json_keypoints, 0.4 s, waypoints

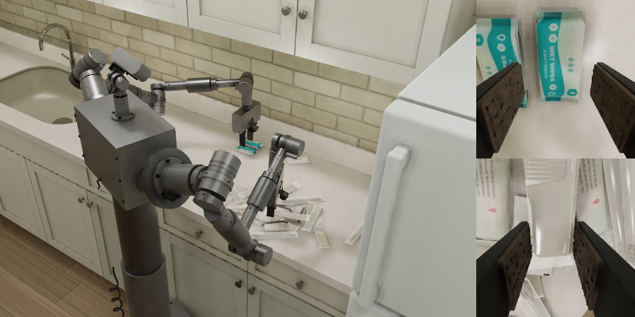R 393 -166 61, -1 2 -100, -77 -64 0, 29. L 598 260 59, 1 1 -100, -95 -32 -1, 47. Camera -553 -1268 1275, 48 67 -56, 81 -59 0
{"right": {"points": [394.2, -168.9, 180.8, 411.2, -150.7, 60.9, 373.8, -181.7, 60.7]}, "left": {"points": [597.2, 258.3, 179.4, 566.2, 248.6, 59.0, 629.9, 270.5, 59.7]}}

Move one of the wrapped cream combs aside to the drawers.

{"right": {"points": [375.8, -341.4, 174.5, 394.4, -331.1, 54.4, 355.2, -351.0, 54.6]}, "left": {"points": [595.5, 259.6, 174.3, 564.5, 249.7, 54.0, 627.9, 271.9, 54.6]}}
